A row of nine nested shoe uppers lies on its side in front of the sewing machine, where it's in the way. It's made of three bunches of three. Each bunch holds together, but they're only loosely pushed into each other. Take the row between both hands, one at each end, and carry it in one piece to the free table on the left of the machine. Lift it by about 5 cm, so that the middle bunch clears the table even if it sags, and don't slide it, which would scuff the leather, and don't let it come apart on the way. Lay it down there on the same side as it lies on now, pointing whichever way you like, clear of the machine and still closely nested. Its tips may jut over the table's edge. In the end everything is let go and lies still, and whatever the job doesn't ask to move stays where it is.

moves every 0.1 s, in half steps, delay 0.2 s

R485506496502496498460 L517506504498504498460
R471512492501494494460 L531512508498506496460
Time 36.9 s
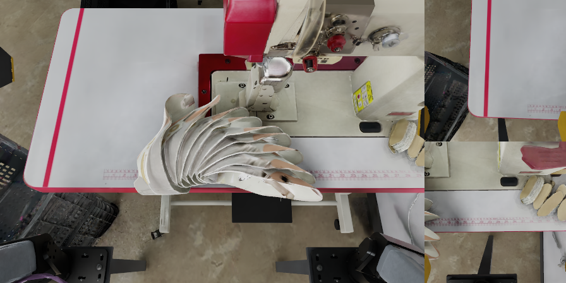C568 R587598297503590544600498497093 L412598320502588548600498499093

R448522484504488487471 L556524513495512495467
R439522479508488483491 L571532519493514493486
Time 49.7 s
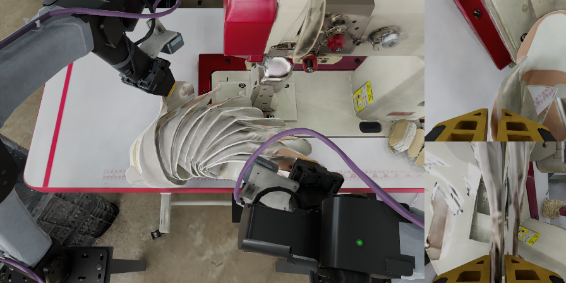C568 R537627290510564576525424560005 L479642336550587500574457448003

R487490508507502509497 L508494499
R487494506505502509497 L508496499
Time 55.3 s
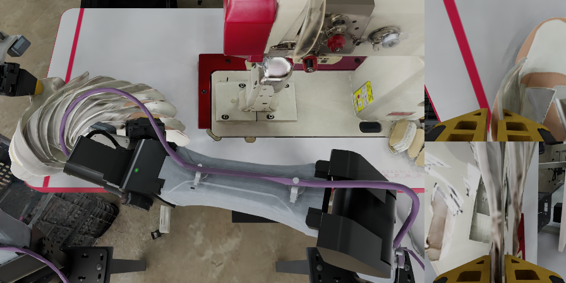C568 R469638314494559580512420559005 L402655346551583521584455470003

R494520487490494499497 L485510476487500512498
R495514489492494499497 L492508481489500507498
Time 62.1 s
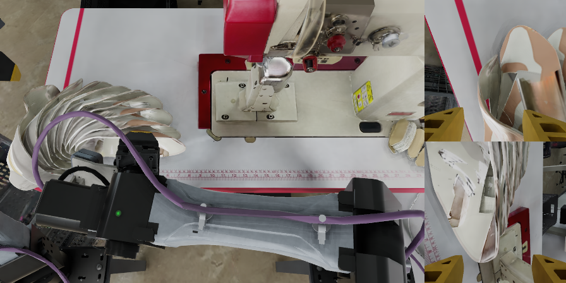C568 R468629298491563577512424564045 L397637343546587515587459473040

hold
hold
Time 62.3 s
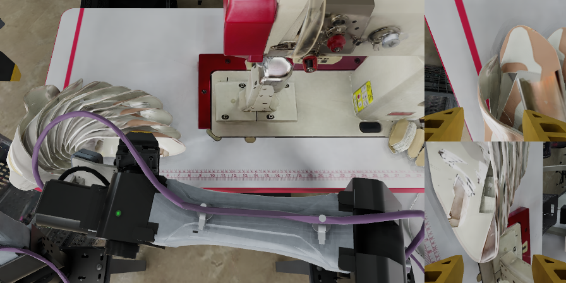C568 R468629298491563577512424564045 L397637343546587515587459473040

hold
hold
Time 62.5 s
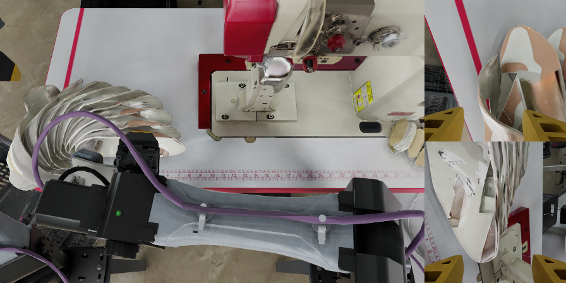C568 R468629298491563577512424564045 L397637343546587515587459473040

done
